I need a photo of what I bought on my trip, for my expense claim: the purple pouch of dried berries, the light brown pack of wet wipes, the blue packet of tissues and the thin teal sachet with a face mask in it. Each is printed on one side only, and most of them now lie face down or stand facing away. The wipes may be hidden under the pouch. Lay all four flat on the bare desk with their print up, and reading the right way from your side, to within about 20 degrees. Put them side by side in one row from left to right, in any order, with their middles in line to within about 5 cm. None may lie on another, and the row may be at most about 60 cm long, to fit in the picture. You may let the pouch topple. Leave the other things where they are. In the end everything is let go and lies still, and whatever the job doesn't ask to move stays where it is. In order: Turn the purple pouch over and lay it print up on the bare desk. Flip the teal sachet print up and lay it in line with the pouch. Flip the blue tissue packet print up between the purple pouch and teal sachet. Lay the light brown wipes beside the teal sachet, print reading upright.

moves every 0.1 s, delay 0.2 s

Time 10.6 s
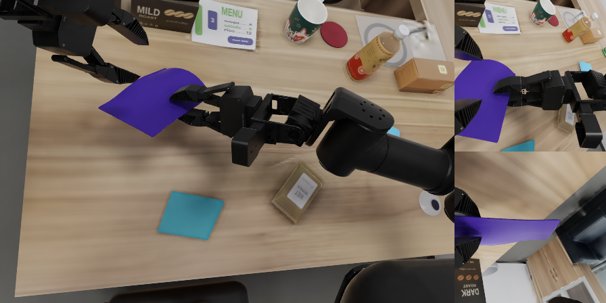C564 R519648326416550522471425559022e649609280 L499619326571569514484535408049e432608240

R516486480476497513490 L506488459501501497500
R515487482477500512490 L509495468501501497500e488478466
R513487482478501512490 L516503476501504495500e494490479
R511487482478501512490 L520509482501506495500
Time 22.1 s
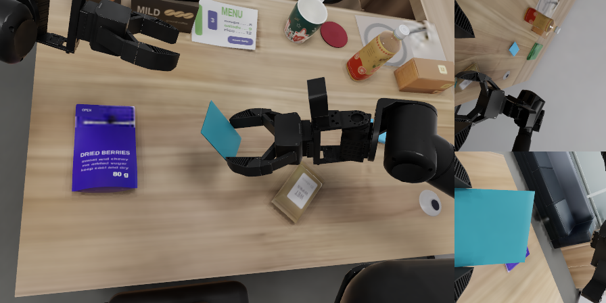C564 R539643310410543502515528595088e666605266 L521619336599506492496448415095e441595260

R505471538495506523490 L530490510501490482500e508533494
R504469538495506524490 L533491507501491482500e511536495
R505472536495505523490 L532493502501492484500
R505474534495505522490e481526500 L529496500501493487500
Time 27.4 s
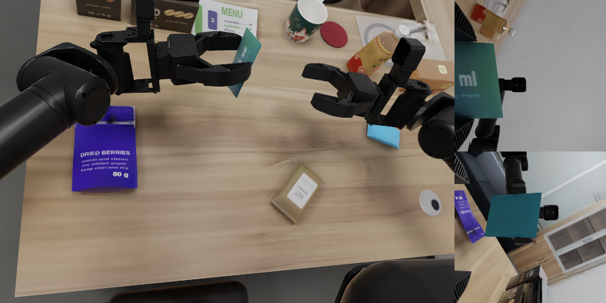C564 R579631338402518507514542590095e673603257 L549622338599489510504457410089e447610259

R563527505502497474500 L507528488505505525490e497485505
R563528504501497474500 L507530487506505525490e500486506
R563527504502497474500 L507527487506505525490
R563527504502497474500 L507527487505506525490
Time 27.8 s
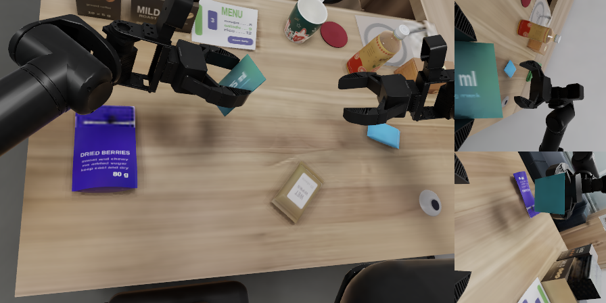C564 R602642339413550503522533592095e676596255 L551635334598521504511465407089e445604261

R563527503501497474500e500500500 L508528486505506525490
R563528503501497474500e499503500 L507529487505506525490
R560528504502497475500 L507529486505506525490
R561529502502496475500 L507529487506506526490e523490520
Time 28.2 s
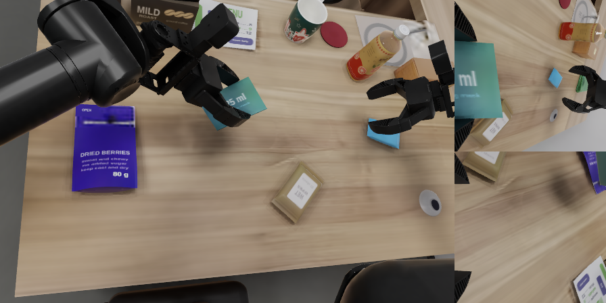C564 R633655340443582501529519594095e677593255 L553649328581559500516479404089e449596268

R562528501501496475500 L507529486505506526490e529492522
R561527501501497475500 L509527486505506524490
R557526501501497476500 L507529487505506525490
R541519500500497483500 L506529489504505521490
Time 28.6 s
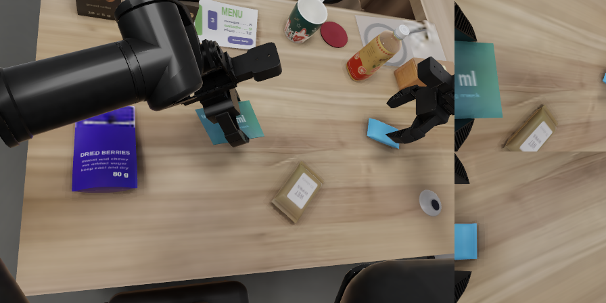C564 R655666341473596501528507596095e676593255 L555661324557582500515490402089e458593275

R525512500500498490500 L505528492504504517490
R512505501500500496500 L500528497502502510490
R504502500e499505499 L501526498500501503490
L498527499
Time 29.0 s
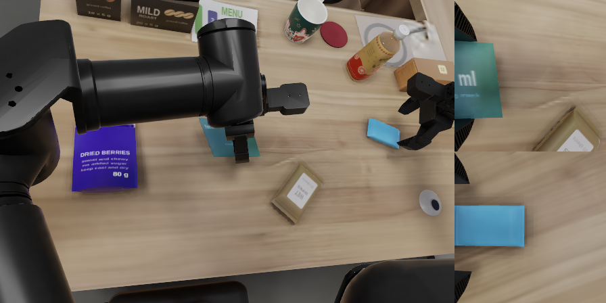C564 R671672341495600501526501597095e676594256 L557673320532595503510500400089e472592282

L500526498
L500518499
L500512499e502512498
L501505500501501500514e501509498
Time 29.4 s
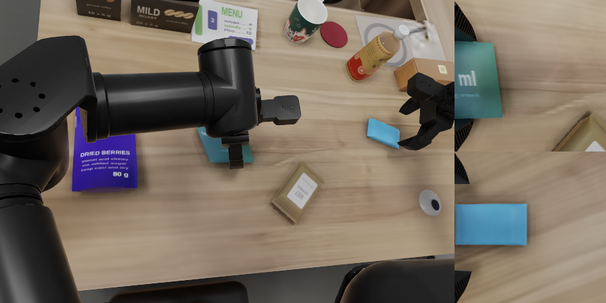C564 R671672341495600501526501597095e676595256 L557682320531595502510499401089e474595282

L501502498500500500506
L501499500500500500505
hold
hold
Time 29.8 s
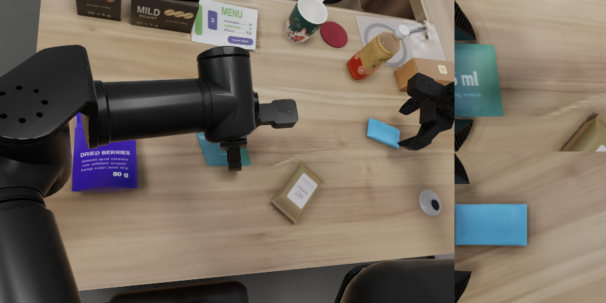C564 R671672341495600501526501597095e676595256 L557684320531595503510500400092e474598281

hold
hold
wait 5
R499508498500501500483 L500488500
R498516497500502500483 L500475500
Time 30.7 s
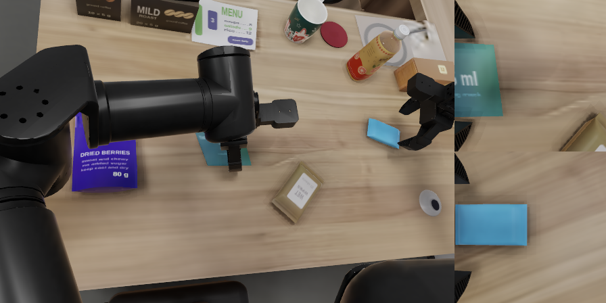C564 R671672341495600501526501597095e676596256 L557684320531595503510500400094e474597281

R498520497500501500486 L500467502
R499520498500500500493 L499468502
R500512499500500500460 L499481502
R500504499500500500461 L499493502
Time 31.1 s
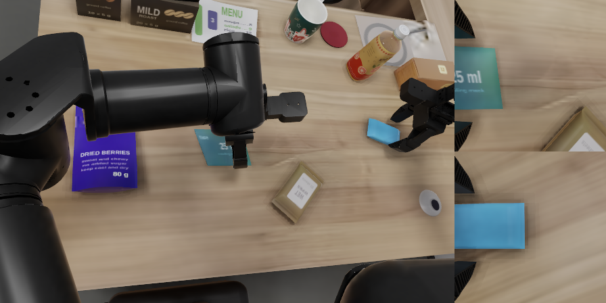C564 R670679341495600501527500596078e675597256 L557673319531595502510499400094e474593282

R500500500500500500468 L498500500
R500500500500500500485 L498500500
R500501500500500500488
R500501499500500500488
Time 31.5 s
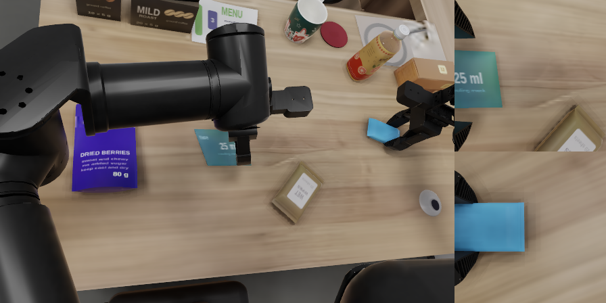C564 R670680340495600501527500596052e675598256 L557671320531595503510500400094e473592282

R500501499500500500488
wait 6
R500494500 L499497500500501499500
R500489500 L499494501501501497500
R496475501501500501490 L498486505503501494500
R492465502502499503490 L497480506503502491500
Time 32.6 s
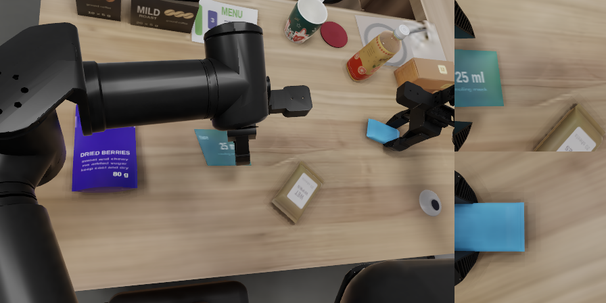C564 R670680340495600501527501596052e676597255 L557671320532595502509499400094e471591281

R474462503504497510490 L496471508504503487500
R458464501506495517490 L494465509505504485500
R447467500508494521490 L493462510505504484500
R443469498508494522490 L494461510505504484500
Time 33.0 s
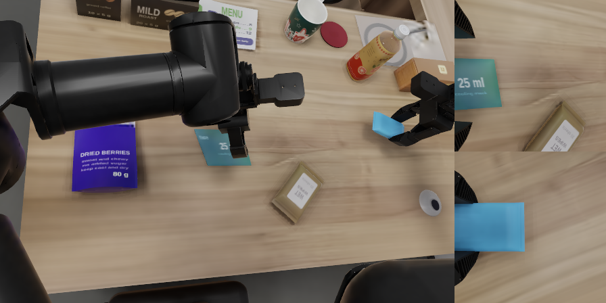C564 R659666339480598504523501597052e678592252 L555660322549587505505503400094e460590276

R440471497508493523490 L493462510505504484500
R440471498509493523490 L493463509505504483500e476511478
R442471497508493523490 L493464509505504483500e480514480
R441471496508493523490e500509496 L494464508505504483500
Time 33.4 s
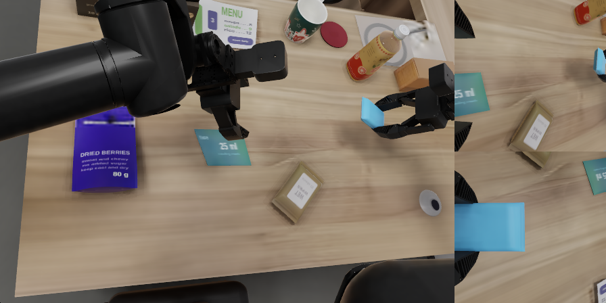C564 R633654338447584512515496599052e681590247 L552643327568573507500510400094e448590268

R441471497508494523490e498514498 L493463510505503484500
R438471496508493524490 L492464510504503484500
R439472496508493524490 L495466509504504484500
R439472496508493524490 L497468509505503484500
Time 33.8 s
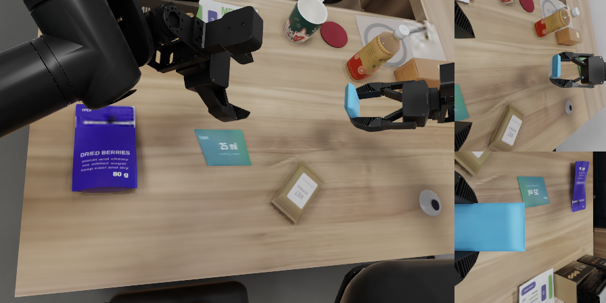C564 R608642337420559513508488599052e680594246 L550627329584553506496517402094e442594262

R439471496508493524490 L507475507505503484500e505520499
R439471496508493524490 L515481505504504484500e511524503
R443472497507494523490e472549512 L521490501502504486500
R446473498507494523490e465551512 L521496501502502489500
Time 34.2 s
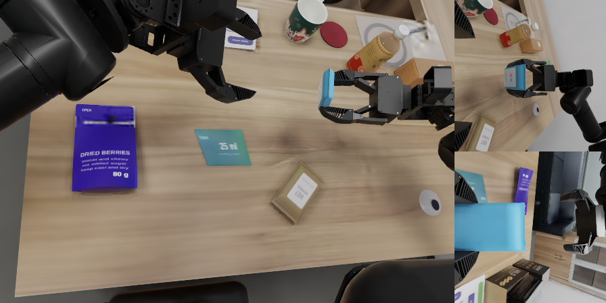C564 R585632335405530510504480598052e675604250 L552617332594535504496524403094e442598260

R462479499506496517490 L517499500502501493500
R477487500503498510490 L512501500501501496500
R491492502502500504490 L506500501
R497497502 L502500501
